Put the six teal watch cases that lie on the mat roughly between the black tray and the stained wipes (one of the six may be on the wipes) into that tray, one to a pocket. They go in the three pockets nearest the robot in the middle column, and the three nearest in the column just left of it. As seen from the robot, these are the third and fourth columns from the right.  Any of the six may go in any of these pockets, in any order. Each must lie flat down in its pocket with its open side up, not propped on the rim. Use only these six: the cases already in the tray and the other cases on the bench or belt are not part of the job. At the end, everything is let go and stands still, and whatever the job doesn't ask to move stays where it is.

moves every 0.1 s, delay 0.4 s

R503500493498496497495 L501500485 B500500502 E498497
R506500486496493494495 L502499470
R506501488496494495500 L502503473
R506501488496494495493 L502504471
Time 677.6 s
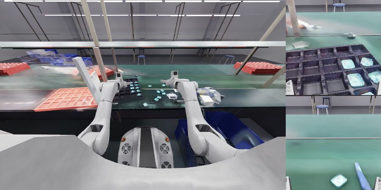C539 R560606443498541591600501502118e552589284 L448611438499545589600500501118e437590281 E500539

R505500486495492494493 L502502466
R506498488496493495500 L501503470
R506498489497494495494 L501504469
R505499487496493494494 L501503465
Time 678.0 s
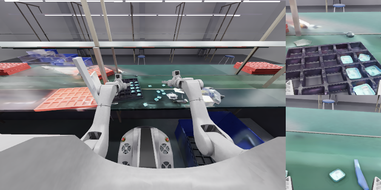C539 R562606438494545589599495509112e558590284 L448610430500545589600500501118e438593275 E500539

R505499488496493494500 L501503468
R507498488497493494493 L500504467
R506499486496493494493 L500503464
R506500487496494495500 L500504466
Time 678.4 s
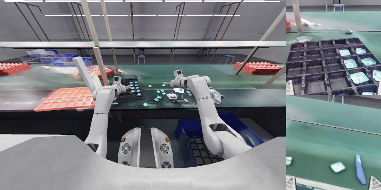C539 R564606433489551585597489519101e568589284 L449610418500545590600500500118e438596265 E500539

R506499488496493495494 L500504466
R506499487496492494494 L499503463
R508498488496494494500 L499503465
R507499488496494494494 L499505464
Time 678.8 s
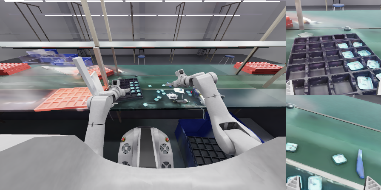C539 R566606428485556581594483529092e578588285 L450610405500545590600500500118e438599253 E500539

R506499487496493495493 L499505462
R507499487496493495500 L498504463
R507498488497493494494 L498504463499500501500
R506498488497493494494 L499505462
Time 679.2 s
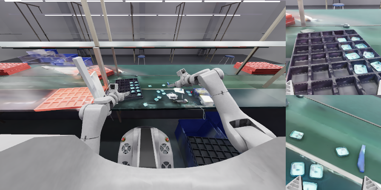C539 R568607423482562576589478539084e588584285 L450610392500545589600499500118e439599240 E500539

R506497488497493494500 L499505462498500501500
R506497488496493494493 L498507462
R506497488496493495493 L498507462497499501500
R507496489497493495500 L499508461497499501500
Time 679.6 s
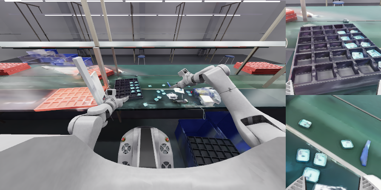C539 R571607418479567571583474549074e597579285 L450612377500546589600500500118e438597225 E500539

R507498489497493494494 L499509462497500500500
R507499488496493494494 L498510461497500500500
R506497489497493495500 L499509463
R507497488497493495493 L500510464497500500500
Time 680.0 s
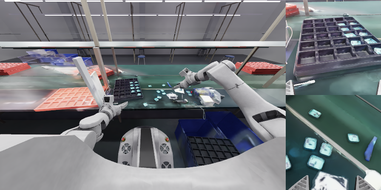C539 R573607413478573565576471558065e605573285 L450614363499548588600500501118e438591209 E500539

R507499487496493494493e517479499 L499511463496500500500
R507497489496493494500e515479500 L499510466496501500500
R508494490497493494500 L498513467496501500500
R509496490497493494500 L498517467495500500500
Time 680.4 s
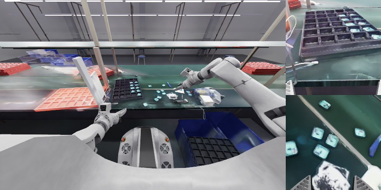C539 R575607408478578559567469567057e611567285 L450617348499551586600501501118e438581194 E500539

R509497490497494494500 L498518467495500500500
R509496491498494495500 L496520469495500500500
R509496490497493495500 L495524469494500499500
R509498489497493494500 L495525469493500499500
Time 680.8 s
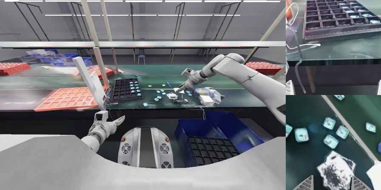C539 R577607402478583551557469576051e616560284 L449622335499556583600501501118e437569182 E500539

R507496496499496496500 L497516479496500499500
R505497495498496496500e507486500 L497517481496500500500
R506499490497495495500e508483500 L495523477495500500500
R508492492498494495500 L494527473494500500500
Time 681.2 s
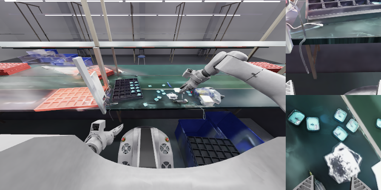C539 R579607397479587545548469582051e619555284 L447630323498562579600501501118e437559174 E500539

R504495494499495497500 L497518481495500499500
R505496494498495496500 L497518481495500499500
R506498490497494495500 L495524477494500499500
R507497490497494495500 L494528473494500500500
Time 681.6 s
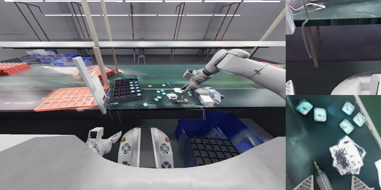C539 R582607393482590540540470586051e622550284 L444638314498567574600501501118e437553171 E500539

R506498494498496497500e505487499 L497516484496500500500
R505498494498495496500e505486499 L498517483496500499500
R508492494499494495500 L496524478495500499500
R507493492498494495500 L495527476494500500500
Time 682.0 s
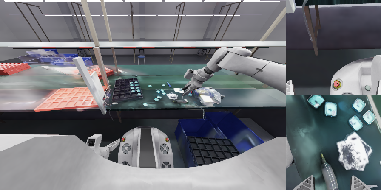C539 R583607389484592535532471590051e623547284 L442647306499572569600501501118e437550170 E500539

R507497488497493494500 L496526477494500500500
R507498488496492494500 L496528476494500500500
R507498489496493495500 L496527477494500499500
R508493493498494495500 L496527479495500499500e504503500
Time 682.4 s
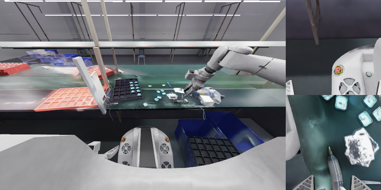C539 R586607385487594530523473594051e624543284 L441655298499577564600501501118e436548169 E500539

R508491492498493495500 L496529479495500500500e504505501
R505490492498493495500 L495526481495500500500
R505487494499493495500 L495526482495501500500
R505487494499492495500 L495529480495501500500
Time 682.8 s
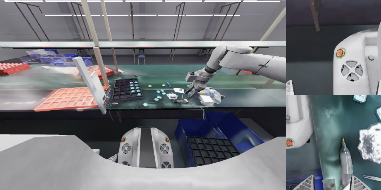C539 R588608379492597522512479597051e625539284 L439665289499582558600500501118e436548169 E500539

R505488495499493496500 L496527481495500500500
R504487496499493495500 L496527484495500500500
R505490492497492495500 L496530483495500500500
R503486497499493496500 L496527484495500500500
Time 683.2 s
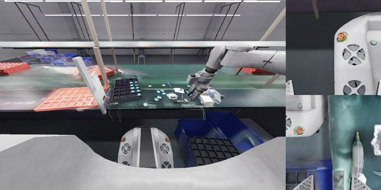C539 R592609373498599516501484599051e627531283 L437676281499586552600500501118e436550170 E500539

R504486499499493495500 L496526485495500500500
R504492493498493495500 L495527486495500500500
R503489496499493496500 L496525486496501500500
R502493498499496497500 L497515492
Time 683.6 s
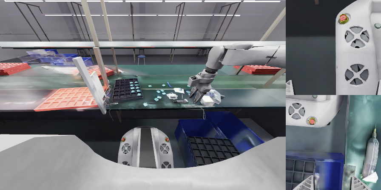C539 R594609368503599511490490599051e628523283 L436687274499589546600500501118e435554172 E500539

R501495498499496498500 L497512495498500500500e503507503
R502498495499496498500 L497512495e504508504
R502498495499497498500e499486500 L499513494498500500500
R501497496499497498500e498484502 L498510495
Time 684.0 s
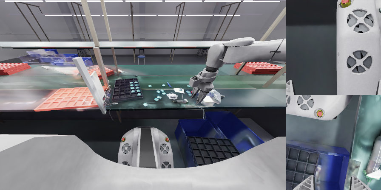C539 R596607365509599508481494598051e628517283 L434697268500592540600500501118e434558174 E500539

R500493502500497498500 L499508497498501501500
R501495501 L499507497
R502499497499499499500 L499507497
R502500496499498499500e498485501 L498507496499500500500
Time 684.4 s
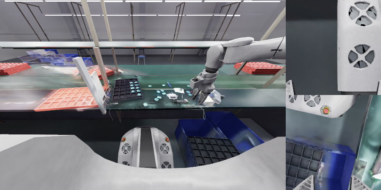C539 R597607362512599505477497597051e627513283 L434701266500592538600500501118e435560175 E500539

R502500497499498498500e497481502 L498506498
R501492505 L498504499
R500496502 L499502500
hold
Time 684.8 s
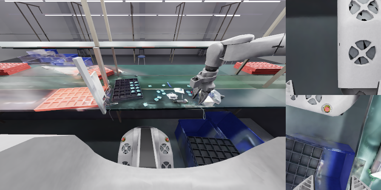C539 R598607361513599505474499597051e627510284 L433704264499593536600500501118e435561176 E500539

hold
hold
B504503500
B508506500
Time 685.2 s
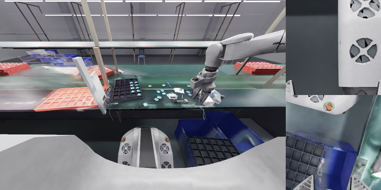C539 R598606361515599505473499596051e626506285 L433706264499593536600500501118e434562177 E500539

B512509500
B515511500
B517513500
B518513500
B518514500
B519514500
B519514500
B519514500
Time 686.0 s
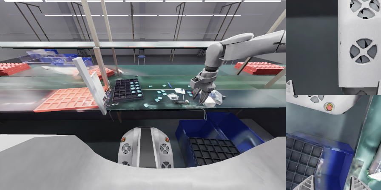C539 R601604360515599505474499597051e628504282 L435704264500593536600500499118e435560177 E500539

B519514500
B519513500
B518513500
B518513500
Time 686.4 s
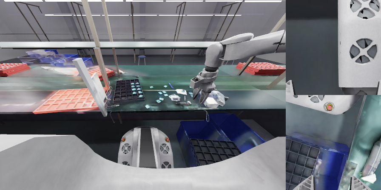C540 R596604356515599505474499597051e623504279 L430703260500593536600500499118e430560173 E500539

B518514500
B518514500
B519514500
B519514500
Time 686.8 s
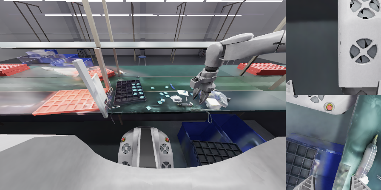C540 R599606358515599505476499597051e625506280 L431705265500593536600500498118e430562178 E500539

B519514500
B519514500
B519514500
B519514500
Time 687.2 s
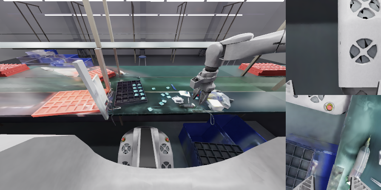C540 R597605361515599505475499597051e623505284 L429705268500593536600500498118e429561180 E500539

B518514500
B518513500
B518513500
B518513500
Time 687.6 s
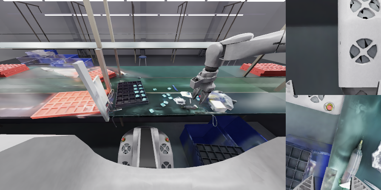C539 R603601362515599505474499597051e630501285 L437701267500593536600500499118e437557179 E500539

B519514500
B519514500
B519514500
B519514500
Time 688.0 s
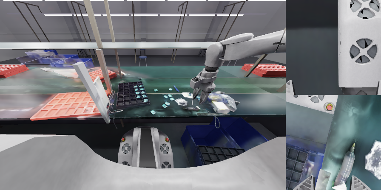C539 R602602361515599505474499597051e629502284 L436702265500593536600500500118e436558178 E500539

B519514500
B518514500
B518514500
B518514500
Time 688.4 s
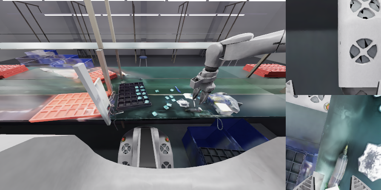C540 R598607357515599505475499597051e625507280 L431707263500593536600500499118e431563175 E500539

B519513500
B519513500
B519513500
B519514500
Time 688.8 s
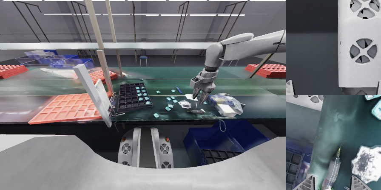C539 R602608357515599505476499597051e628509280 L434708265500593536600500498118e434565177 E500539

B518514500
B518514500
B518514500
B519514500
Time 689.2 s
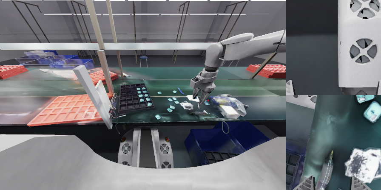C539 R599603359515599505474499596051e626503282 L433703263500593536600500500118e434559176 E500539

B519514500
B519514500
B519514500
B519513500
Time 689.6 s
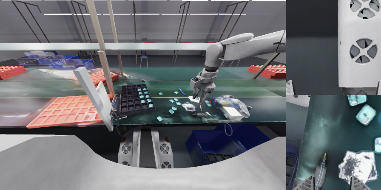C539 R598606363515599505475499597051e624507286 L430706270500593536600500498118e430563183 E500539

B518513500
B518513500
B518514500
B518514500
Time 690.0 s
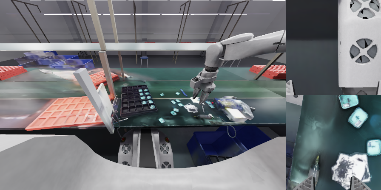C540 R602606355515599505476499597051e628506277 L434706262500593536600500498118e433562175 E500539

B519514500
B519514500
B519514500
B519514500
